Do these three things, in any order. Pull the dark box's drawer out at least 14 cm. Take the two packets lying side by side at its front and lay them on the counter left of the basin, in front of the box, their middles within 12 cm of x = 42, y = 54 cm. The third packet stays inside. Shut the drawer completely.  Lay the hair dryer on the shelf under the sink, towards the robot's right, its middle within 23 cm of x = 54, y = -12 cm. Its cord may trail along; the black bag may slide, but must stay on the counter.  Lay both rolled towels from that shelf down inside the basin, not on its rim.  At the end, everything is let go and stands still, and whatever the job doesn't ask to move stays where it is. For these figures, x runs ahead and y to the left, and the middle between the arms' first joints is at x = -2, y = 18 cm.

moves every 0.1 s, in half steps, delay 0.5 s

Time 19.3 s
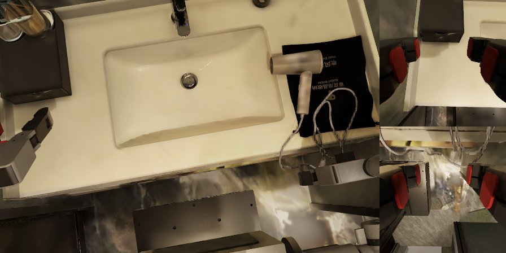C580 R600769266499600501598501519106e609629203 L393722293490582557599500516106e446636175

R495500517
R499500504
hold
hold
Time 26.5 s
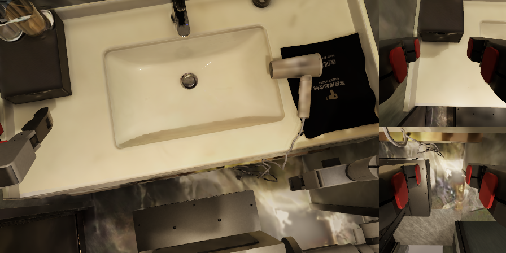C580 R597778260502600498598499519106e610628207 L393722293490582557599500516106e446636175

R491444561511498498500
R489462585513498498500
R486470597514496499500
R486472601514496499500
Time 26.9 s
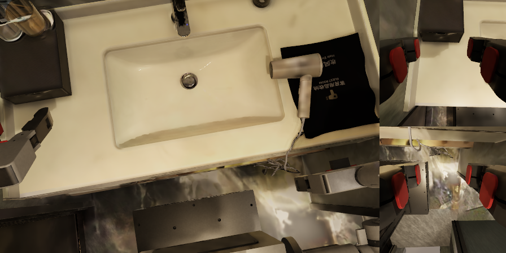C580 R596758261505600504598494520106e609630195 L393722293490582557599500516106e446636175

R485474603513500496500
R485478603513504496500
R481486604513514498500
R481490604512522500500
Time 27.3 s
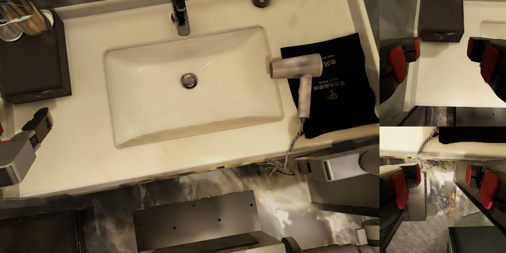C580 R594748278507599514597490522106e606630198 L393722293490582557599500516106e446636175

R480498598512528500500
R479502594512534500500
R484504568508526499500
R490504545506518499500
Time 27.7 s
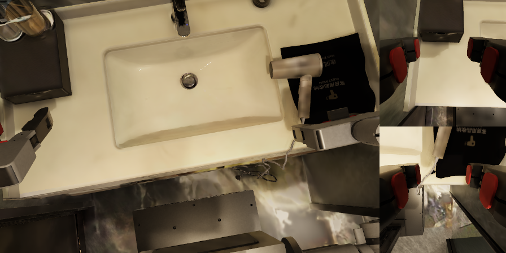C580 R590743301509597523598487517106e599629209 L393722293490582557599500516106e446636175

R494504519502508500500
R499502504e507498507
R500500500
hold
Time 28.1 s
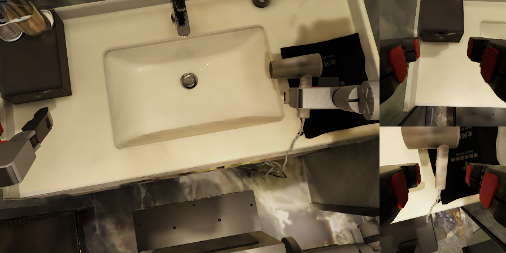C580 R586743319514595529599486496106e590631220 L393722293490582557599500516106e446636175

hold
hold
hold
hold
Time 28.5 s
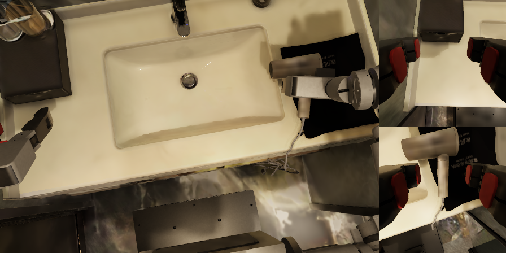C580 R586743323516594530599486490106e587632224 L393722293490582557599500516106e446636175

hold
hold
hold
hold
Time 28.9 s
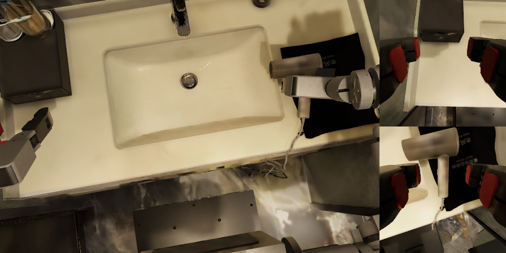C580 R585743323516594530599487490106e587632224 L393722293490582557599500516106e446636175

hold
hold
hold
hold
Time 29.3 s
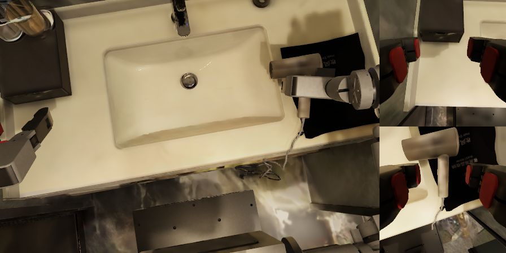C580 R585743323516594530599487490106e587632224 L393722293490582557599500516106e446636175

hold
hold
hold
hold
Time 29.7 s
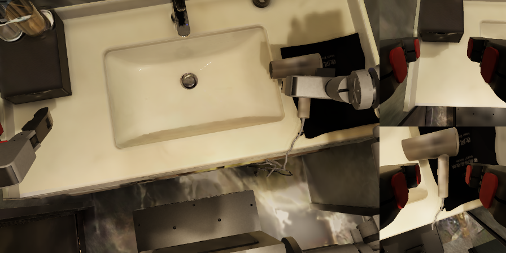C580 R585743323516594530599487490106e587632224 L393722293490582557599500516106e446636175

hold
hold
hold
hold
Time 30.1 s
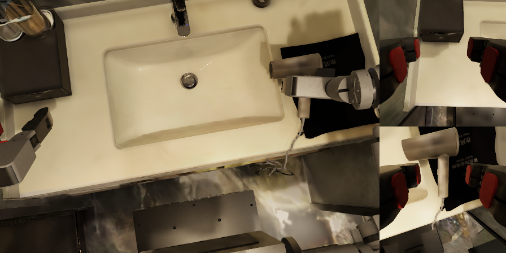C580 R585743323516594530599487490106e587632224 L393722293490582557599500516106e446636175

hold
hold
hold
hold
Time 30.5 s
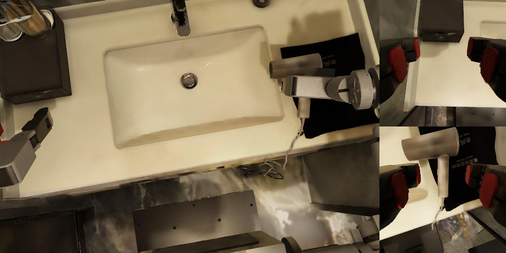C580 R585743323516594530599487490106e587632224 L393722293490582557599500516106e446636175

hold
hold
hold
hold
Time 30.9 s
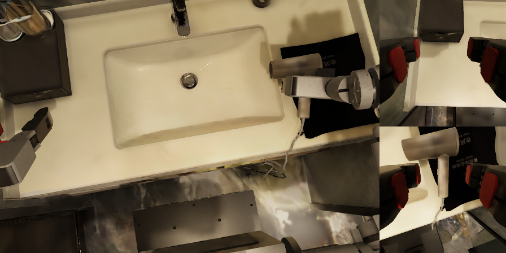C580 R585743323516594530599487490106e587632224 L393722293490582557599500516106e446636175

hold
hold
hold
hold
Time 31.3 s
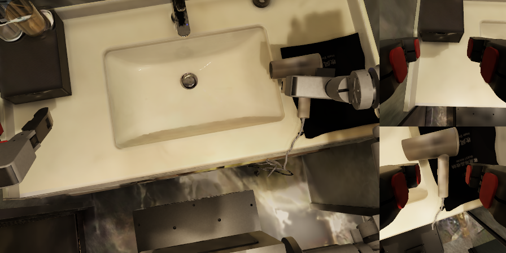C580 R585743323516594530599487490106e587632224 L393722293490582557599500516106e446636175

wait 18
R505516507499500506487
R510532512496500511487
R515552519493500517473
R518566524492500521482
R512564523496500513521
R506560521497500506500
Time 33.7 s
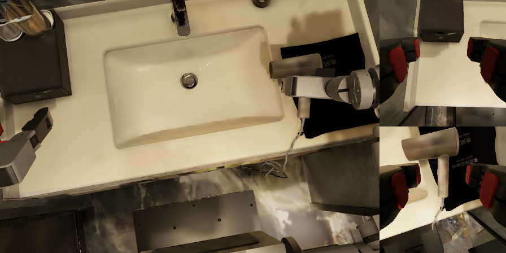C580 R585744323514595529599488491092e590632226 L393722293490582557599500516106e446636175

R501544514498498502505
R501530506500500500514
R500520502
R500516502
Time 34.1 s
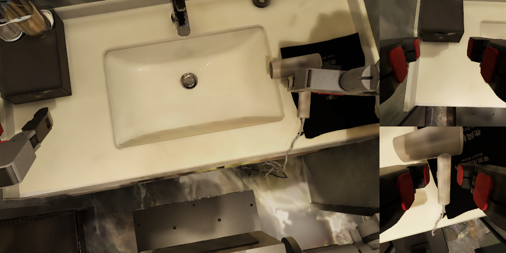C580 R589756328503597525600499490060e598631234 L393722293490582557599500516106e446636175

R500508500500500500509
R500502500500500502510
R500500500500500500460
R500500500500500500460
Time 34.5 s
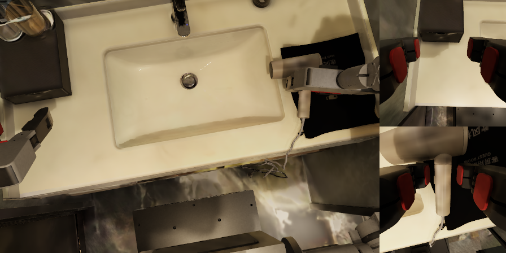C580 R589763330502597524600500491061e600633239 L393722293490582557599500516106e446636175

R500500500500500500473
hold
hold
hold
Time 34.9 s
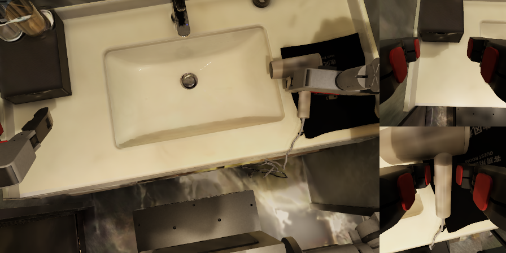C580 R589765330502597524600500491040e600633240 L393722293490582557599500516106e446636175

hold
R500490500
R500480500
R500470498
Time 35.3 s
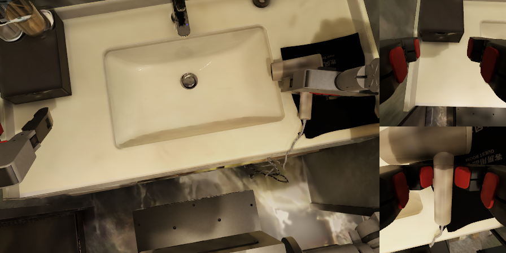C580 R589766329502597523600500491009e600633240 L393722293490582557599500516106e446636175

R501464494502500500497
R502450488506500499497
R503436484508500499497
R502446488
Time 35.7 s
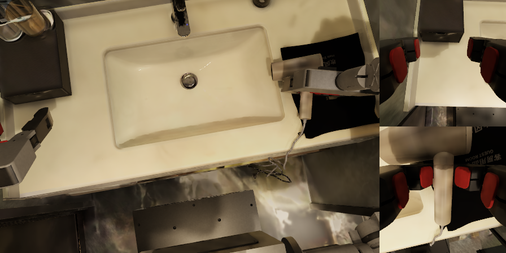C580 R589764329502597524600500491009e600632238 L393722293490582557599500516106e446636175

R502462490504500501497
R501480494
R500494500
hold
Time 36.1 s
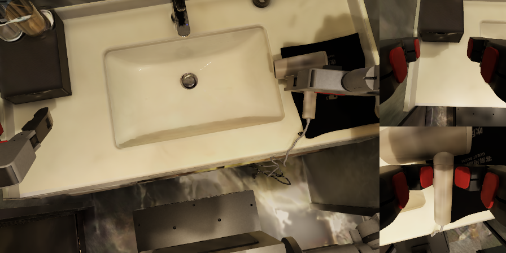C580 R589753327502596527600500491009e600631233 L393722293490582557599500516106e446636175

hold
hold
hold
hold
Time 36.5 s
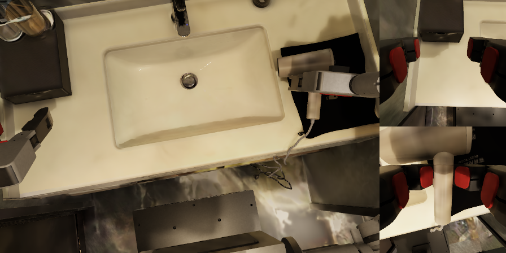C580 R590748326502596529600501491009e601629227 L393722293490582557599500516106e446636175

R501500482498498500497
R500500465494496499497
R502500445492496501497
R503502429489496502497
R502502423489494502497
R502502423489494502497
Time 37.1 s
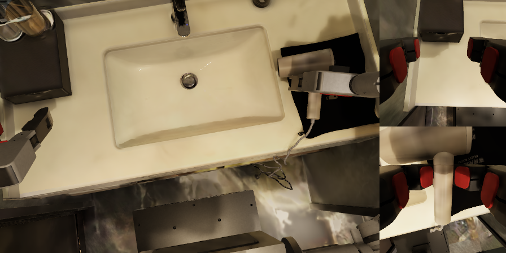C580 R590748325502596529600501491009e601629227 L393722293490582557599500516106e446636175

R503500425489494502497
R505502426489494502497
R506504424490494500497
R508504424490494500497
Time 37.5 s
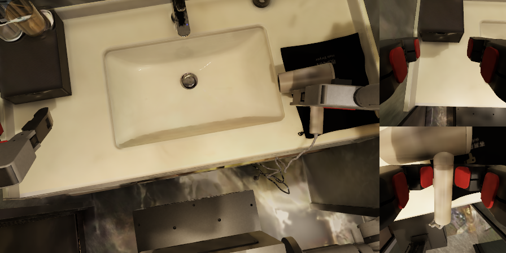C580 R590749311500598521600501495009e604628221 L393722293490582557599500516106e446636175

R510508425487494502497
R510510425487496502497
R510512425490494500497
R511514427490494500497
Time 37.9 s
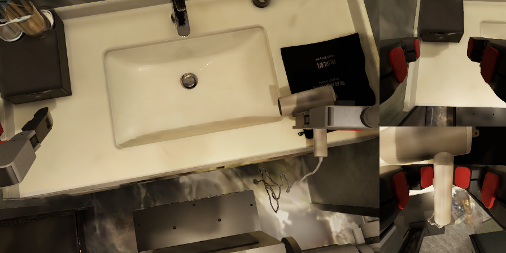C580 R591749295499599514600502499009e608628214 L393722293490582557599500516106e446636175

R513518429487494502497
R513522429486494501497
R511530431484492501497
R510536435484492501497
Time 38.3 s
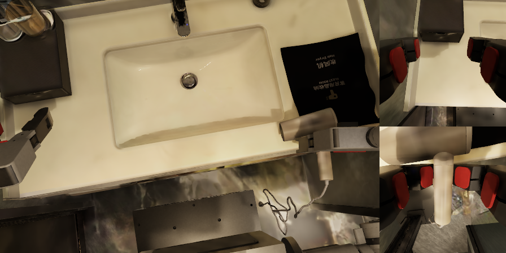C580 R593751280498600506600502502009e611628208 L393722293490582557599500516106e446636175

R508548447483492503497
R506560458481490503497
R501568472486492501497
R499572482487492502497
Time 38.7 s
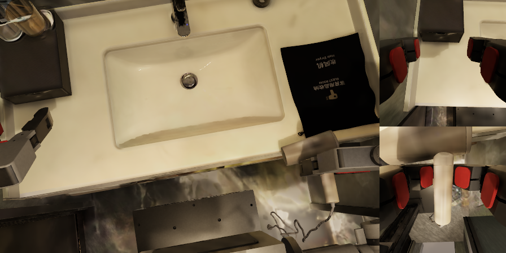C580 R596756263497600495600504508009e616628206 L393722293490582557599500516106e446636175

R496576491489494502497
R491576494491496503497
R489576496493496503497
R487576496495494503497
